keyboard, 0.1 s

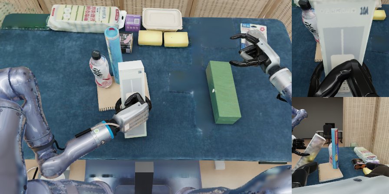R 298 597 459, -99 -3 16, 16 -1 99, 90, tips -12 79 135, -18 155 142, -26 78 89, -36 77 70, -51 83 60. L -32 676 319, -10 72 68, 99 2 12, 70, tips 25 82 126, 41 140 141, 37 73 85, 46 78 65, 62 74 56. Camera 850, 2 90 44, 100 -2 0

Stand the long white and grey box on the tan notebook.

R> z6 L> a14 r1 w4 i4 x24
